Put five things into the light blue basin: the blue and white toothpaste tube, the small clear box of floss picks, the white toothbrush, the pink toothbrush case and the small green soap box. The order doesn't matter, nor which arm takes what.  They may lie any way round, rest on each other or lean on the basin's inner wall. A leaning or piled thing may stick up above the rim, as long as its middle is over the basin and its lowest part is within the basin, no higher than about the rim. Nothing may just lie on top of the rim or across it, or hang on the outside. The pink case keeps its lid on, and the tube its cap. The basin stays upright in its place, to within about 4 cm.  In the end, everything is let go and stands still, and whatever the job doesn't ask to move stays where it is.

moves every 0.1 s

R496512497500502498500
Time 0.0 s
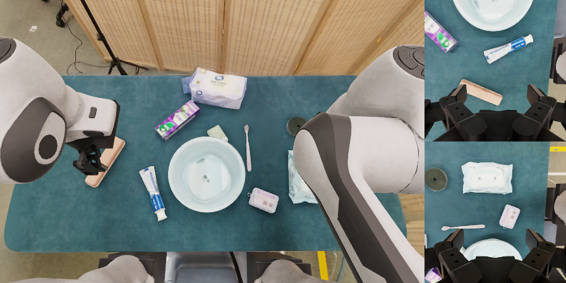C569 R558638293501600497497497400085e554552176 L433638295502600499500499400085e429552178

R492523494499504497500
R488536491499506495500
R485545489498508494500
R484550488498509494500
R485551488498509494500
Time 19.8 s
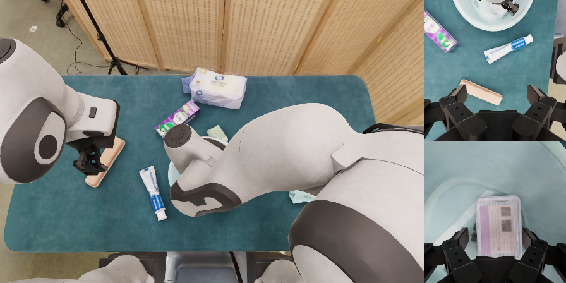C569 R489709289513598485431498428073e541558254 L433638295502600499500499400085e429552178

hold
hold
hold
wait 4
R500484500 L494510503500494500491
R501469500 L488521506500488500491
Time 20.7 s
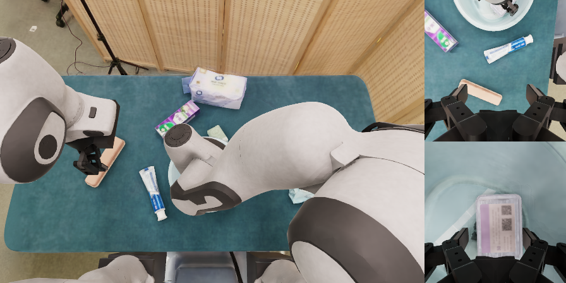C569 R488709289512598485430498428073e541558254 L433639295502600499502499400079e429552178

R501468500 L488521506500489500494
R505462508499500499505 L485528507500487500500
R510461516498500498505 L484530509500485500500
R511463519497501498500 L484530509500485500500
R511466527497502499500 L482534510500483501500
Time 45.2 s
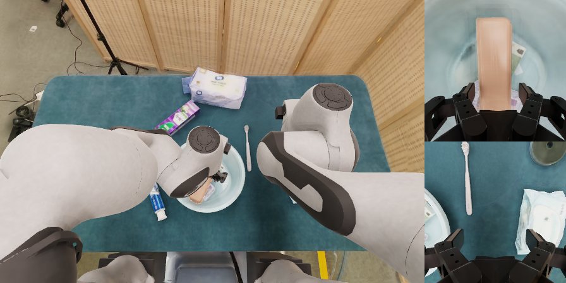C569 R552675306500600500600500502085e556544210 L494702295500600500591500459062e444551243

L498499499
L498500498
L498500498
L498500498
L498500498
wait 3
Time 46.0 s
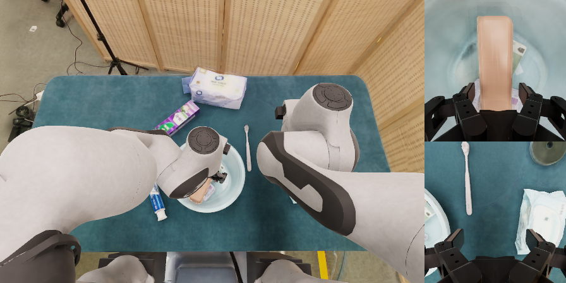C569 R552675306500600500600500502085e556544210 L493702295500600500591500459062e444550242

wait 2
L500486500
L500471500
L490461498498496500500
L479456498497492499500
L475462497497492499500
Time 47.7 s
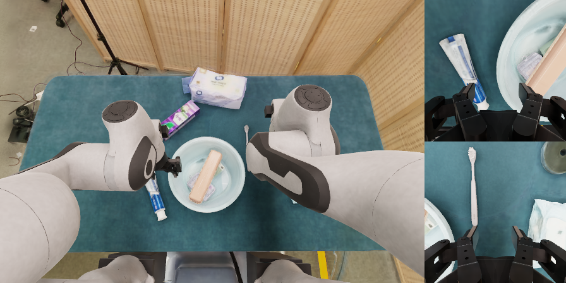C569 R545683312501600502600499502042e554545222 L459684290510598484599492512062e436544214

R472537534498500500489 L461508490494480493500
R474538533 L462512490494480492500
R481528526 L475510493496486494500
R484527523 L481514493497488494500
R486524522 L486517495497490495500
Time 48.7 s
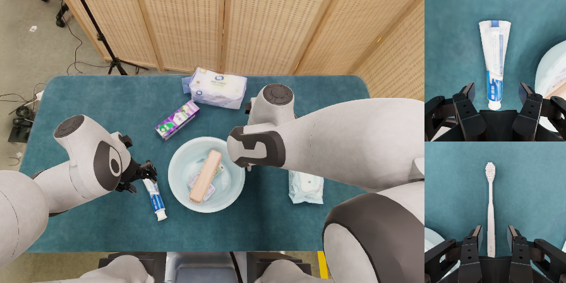C569 R535700323500600500600500501036e550553247 L443692284524595481590486541062e433544217

R495513510 L499519503500498498500
R495512510 L500518503
R496511510 L500517503
R496510510 L499517503
R496510510 L499516503501499498500
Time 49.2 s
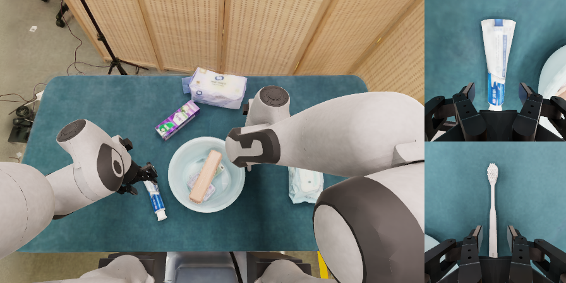C569 R534704324500600500600500501036e549555251 L443696283525595481589485543062e433545222

R497507509 L500513503
R497505508 L500511504
R498502507 L500509504
R498501506 L500507505
R499500506 L500507505
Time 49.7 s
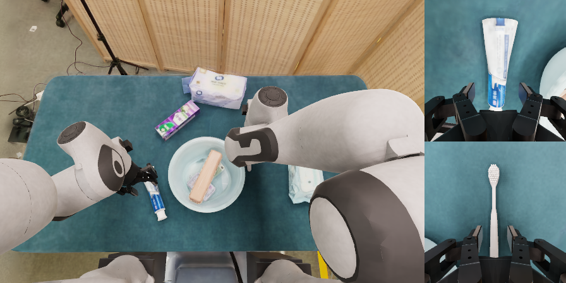C569 R533706325500600500600500501036e549556253 L443697283526595481588484544062e432545224

R499500506 L500506505
R499501505 L500506504
R500501503 L501505503
R501501502 L501502503
R502501500 L502500503
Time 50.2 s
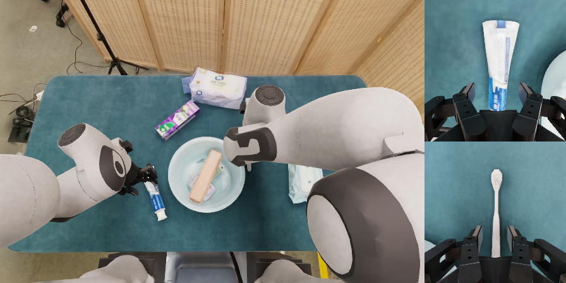C569 R533706327500600500600500502036e548556254 L443699283526595482588484544062e432545227

R503500500 L501499504
R502499499 L501498503
hold
hold
hold
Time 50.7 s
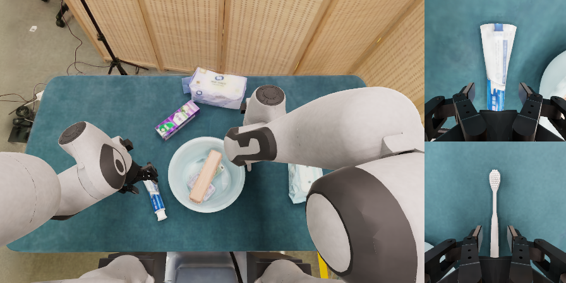C569 R533706327501600500600499502036e548557254 L443699284527595482588483543062e432545228

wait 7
R501504500500500505500 L503509496
R501510500500501509500 L506519494
R501513500500500509500 L507525493
R502516500501499506500 L506528493
R500516501502499504500 L504525495
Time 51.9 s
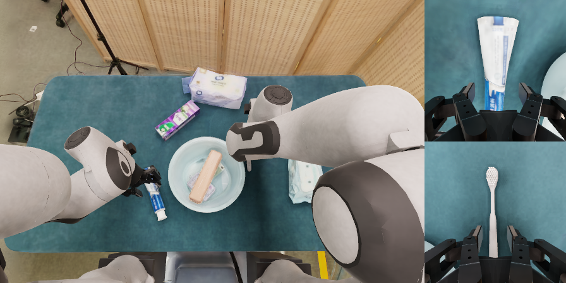C569 R534708326496600498600504500036e550557255 L445704282528594482588483545062e432546233

R497515501502499503500 L503521497
R495511501502499503500 L502516500
R496508502502499503500 L501512502
R497506503503499503500 L501508504
R497506504503499503500 L501505505
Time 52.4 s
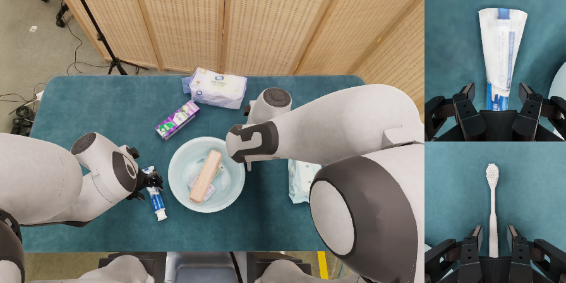C569 R534710326495600498600505501036e550558257 L446708280528594481588483545062e433548238

R498506503502499503500 L501504505
R499506501 L500503505
R500504500501499501464 L500503505502501502460
R500502500501499500464 L500503504501501501460
R499500500501500500467 L501503502500500501460
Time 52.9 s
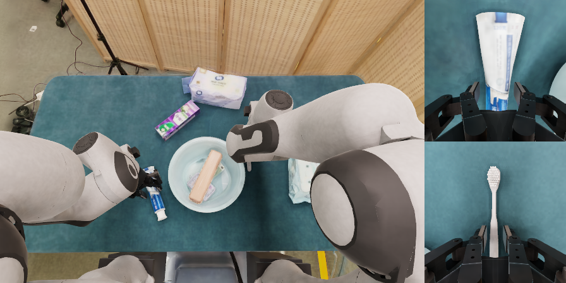C569 R533711327493600500600507502019e551559258 L446708281527595482588484544044e433548239

R499499499500500500476 L500502501500500500460
R499499499500500500485 L499501501500500500461
R500499499500500500491 L499501500500500500466
R501499499500500500491 L499501500500500500466
R501499499500500500491 L499501500500500500466
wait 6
R501488499 L496490502
R502477499 L493480504
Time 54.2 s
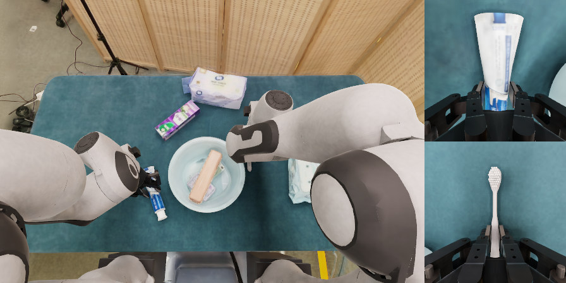C569 R533711327493600501600507502009e551558257 L446708282526595482589484543034e433548238

R503455499 L488459508
R504437498 L482440511
R504425497 L478425512
R505420495 L476417510
R503441493 L481436502
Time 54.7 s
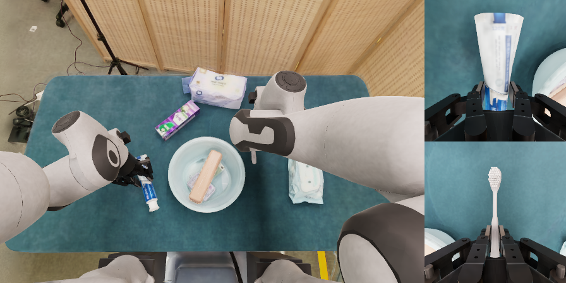C569 R535690329493600502600507502009e552551243 L442691289528594482589482542034e432545223

R502465491 L486458495
R501486491 L491479489498498502490
R500499491497500499491 L493491486497499502490
R500502494497500500491 L494496488498499502490
R499501496 L495497492
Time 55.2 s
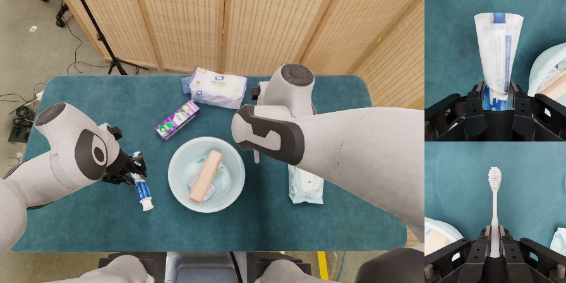C569 R535684326493600502600507502009e552548236 L439684287527595482588483544034e433544212

L497497497
L499497500
R499499502 L500498501
R499498503
R499498503
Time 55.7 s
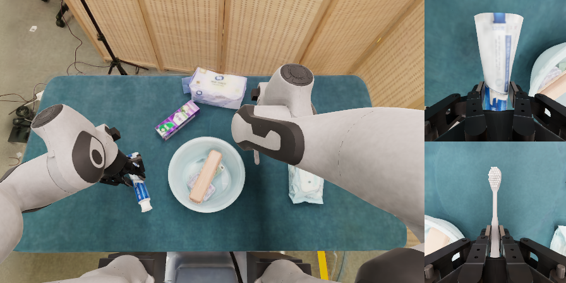C569 R535684326493600500600507502009e552548236 L439683286526595482588484544034e433544210

R499498503
R500499502
hold
hold
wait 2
R490501492500494499491
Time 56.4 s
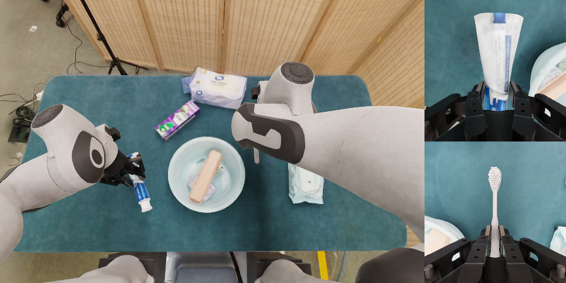C569 R535684326493600500600507502009e552548236 L439683286526595482588484544034e433544210

R480500485500487499491
R471500477500481499491
R466499470500477499491
R465498466501476498491
R466497464501475498491
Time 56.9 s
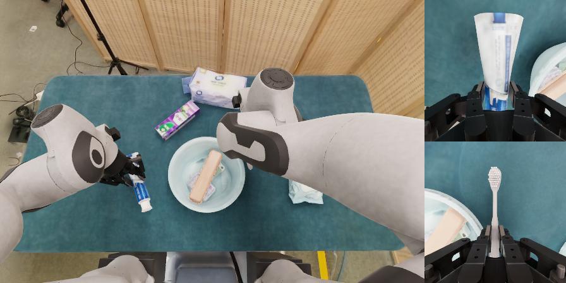C569 R523685320493600497596507525009e550548234 L439683286526595482588484544034e433544210

R467497464502475498491
R468497464502474498491
R469498464502474499491
R469499465502474499491
R469500465502475499491
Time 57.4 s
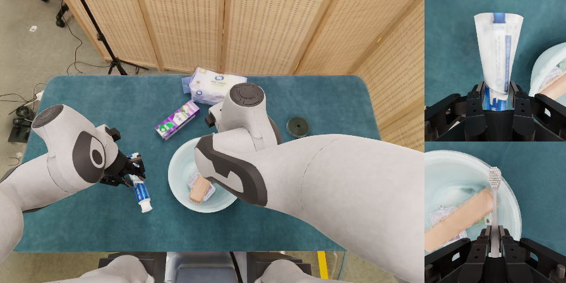C569 R509685309495600496584506555009e547546229 L439683286526595482588484544034e433544210

R469501466502475499491
R469503467503475499491
R469505467503475499491
R471507470503477499491
R475509474504479500491
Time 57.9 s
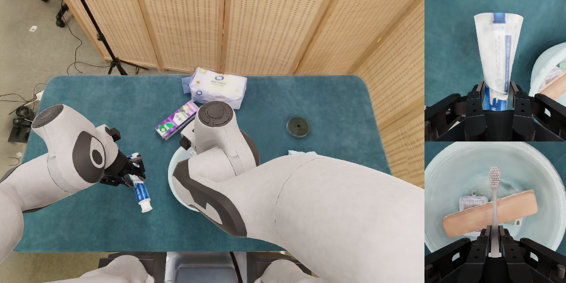C569 R496686297498600494564506577009e544546226 L439683286526595482588484544034e433544210

R481509480504482500491
R487513486504486500491
R492516491504489500491
R495518494503492500491
R496518496503493500491
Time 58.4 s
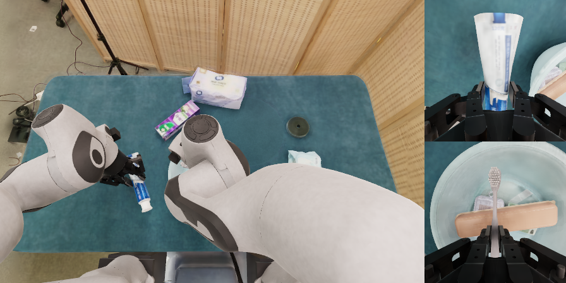C569 R491689292499600495552505585009e543547227 L439683286526595482588484544034e433544210

R496516496502494500491
R497515498503495500491
R497514499503497501491
R498514499503498501491
R499513499503498501491
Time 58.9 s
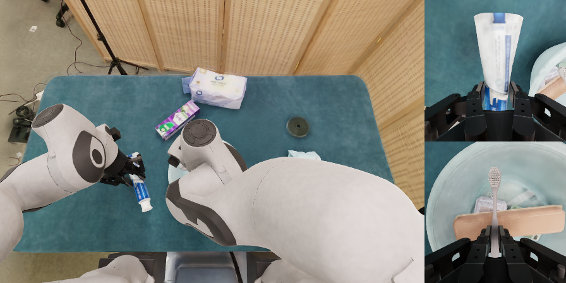C569 R490693291498600495550505587009e542548231 L439683286526595482588484544034e433544210

R500510499503498500517
R500507499503499500517
R500505500503499500517
R500504500503500500509
R500504500
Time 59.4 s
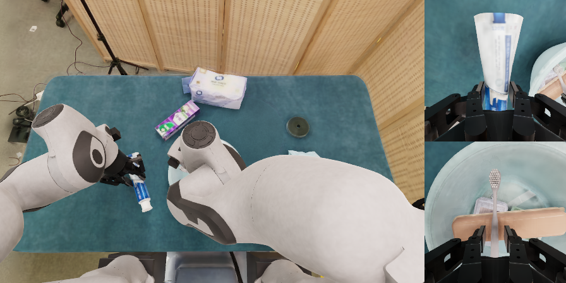C569 R490694291499600496548504587026e541548232 L439683286526595482588484544034e433544210

R501504499
R501504499
R501502499
hold
hold
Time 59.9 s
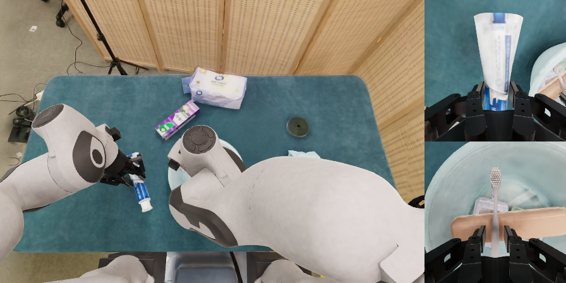C569 R490695291499600497549503587026e541548232 L439683286526595482588484544034e433544210

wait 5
R500486501
R500472501
R512464500500500500540 L512499503499499500490
R525459499499499500540 L524498505499498501490
R524467497499498500540 L523498505
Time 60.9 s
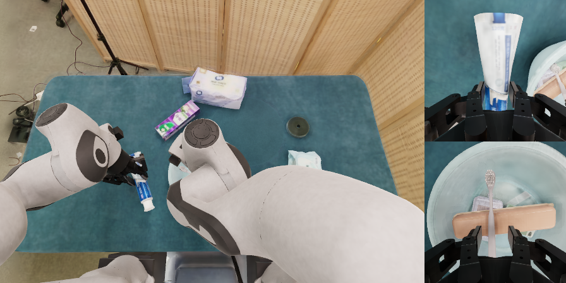C569 R492688293498600498550502587041e543546225 L442683287526595482589484543034e433544211

R534474495500498499540 L531498506499497502490
R540480493499498499539 L535498507499495502490
R546484492499498499531 L541498508499494502490
R549484493499498500522 L545498509498494502490
R550484493499498500514 L546498510498494502490
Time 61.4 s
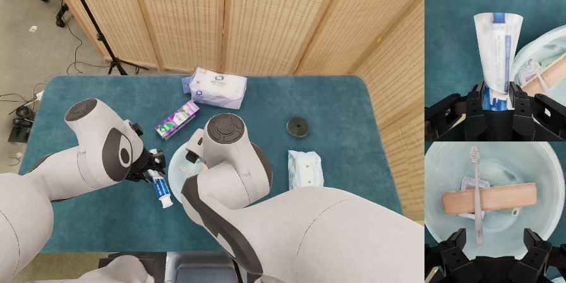C569 R505682293499600500550501587082e548545214 L456682290525595482588486545034e435544212

R550484493499498500506 L546499510498494502490
R549485492 L546500511498493502490
R548486492 L545501510498493502490
R547487492499498500500 L545502511498493502490
R547488492 L545503511498493501490
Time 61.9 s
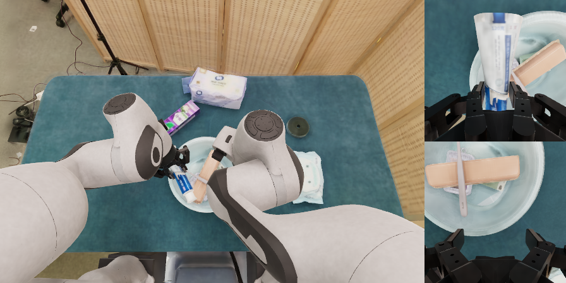C569 R521678293499600500550500586084e552544205 L473682293523596482586488549034e437545218

R548488493500498499500 L545504511498493501490
R549489493 L546506511498493501490
R536491493 L543508511498493502490
R523494492 L539509510498494502490
R511496492499497500500 L531510509498495502490
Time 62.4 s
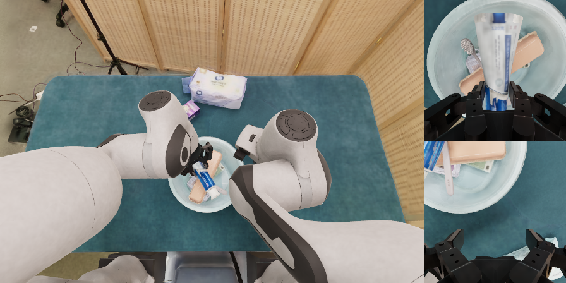C569 R534676293500600502551499586084e554545199 L490684295523596482584490554034e440546226

R506497492499497500500 L521512509498496502490
R505497493498497500500 L513514508499496502490
R505497494498497500500 L508514507499497502490
R505497495 L505513506500498502490
R504498497 L504510505500498503490
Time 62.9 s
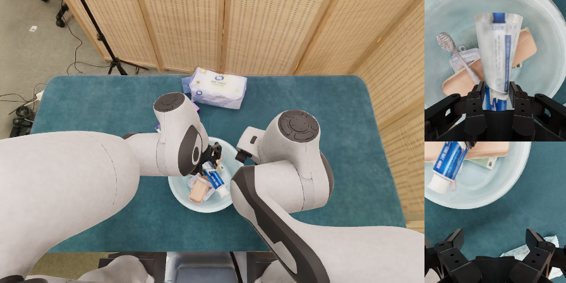C569 R535675292500600500548500588084e555545197 L496688297524595481582490556034e442548234

R502499498 L502509505500498503490
L500508504500498503490
L499509504
R498501500 L498508503
R498501500 L497505503500499502520
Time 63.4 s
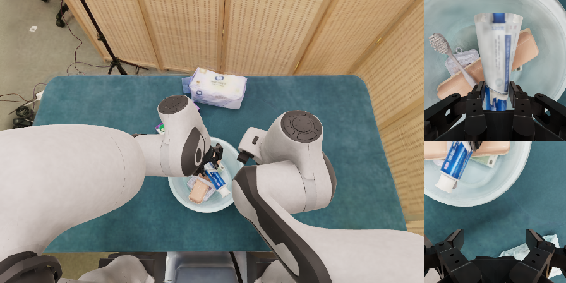C569 R536675292500600500548500588084e555546196 L497692297524595481582491557034e442549238

L497502503500499502520
L497500504501499502520
L497499504501499502513
L496500503
L496500502
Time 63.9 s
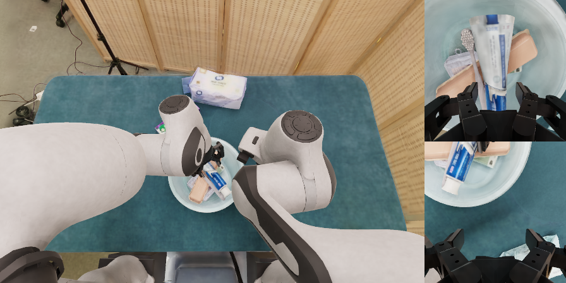C569 R535675292500600500548500588084e555546196 L497692298523596481582491557054e442549238

L497500501
L497500501
L498500501
L498500500
hold
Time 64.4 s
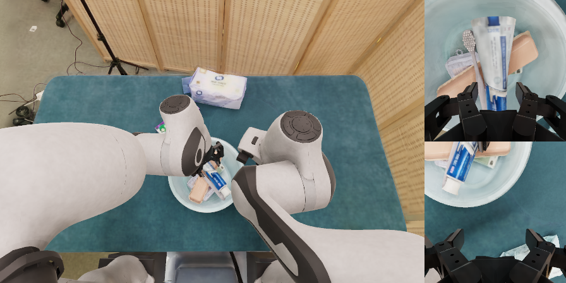C569 R535675291500600500548500588084e555546196 L496692298522596482582492557054e442549238

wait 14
L499489500
L500478500
L500460500500500500531
L499445499500500500531
L493435499502500502528
L487431499504500505518
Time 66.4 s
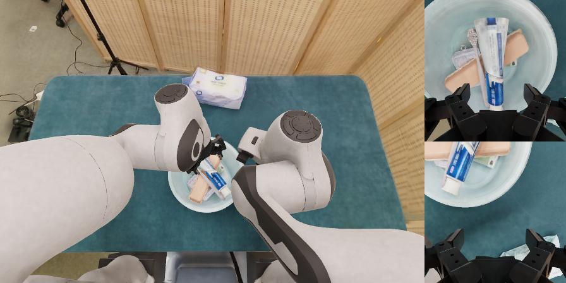C569 R535675292500600500548500588084e555545196 L495679299521596483582492556080e441546227

L476437498506500509509
L468443497508500512500
L474462496506499509500
L482479494504499506500
L490492493501499503500
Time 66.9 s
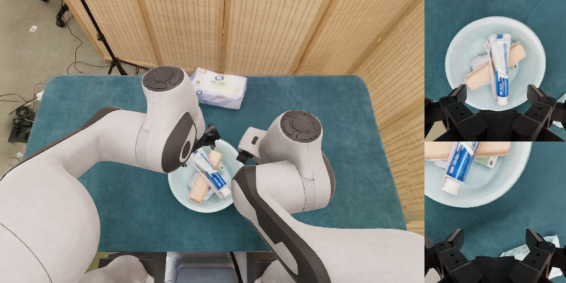C569 R535675292500600500548500588084e555545196 L488663300512599492583494555085e438545209

L494499493
L497500494
L498499496
L499498497
L500498498
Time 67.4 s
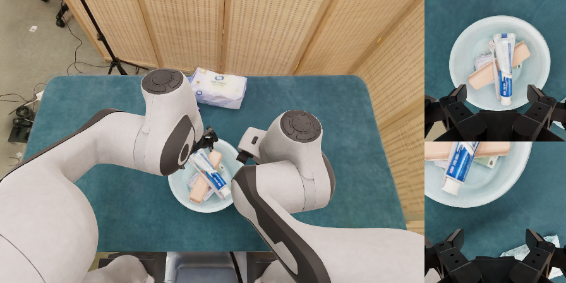C569 R535675292500600500548500588084e555545196 L487663298511599491583496556085e438545208

L500498499
L501498500
hold
hold
hold
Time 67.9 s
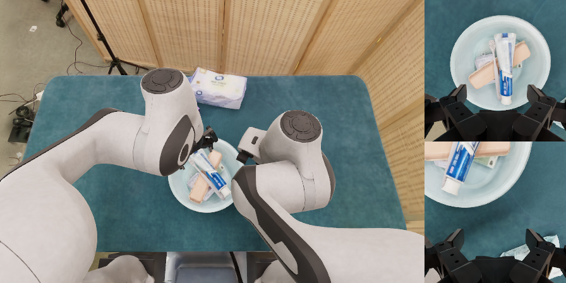C569 R535675292500600500548500588084e555545196 L487663298511599491583496556085e438545207

hold
hold
hold
hold
hold
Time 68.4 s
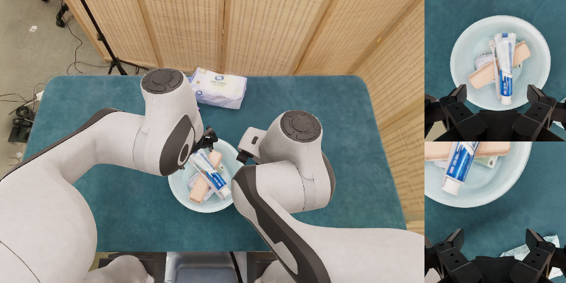C569 R535675292500600500548500588084e555545196 L487663298511599491583496556085e438545207

hold
hold
hold
hold
hold
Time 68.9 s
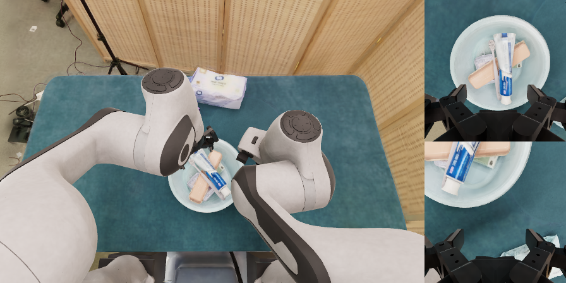C569 R535675292500600500548500588084e555545196 L487663298511599491583496556085e438545207

done
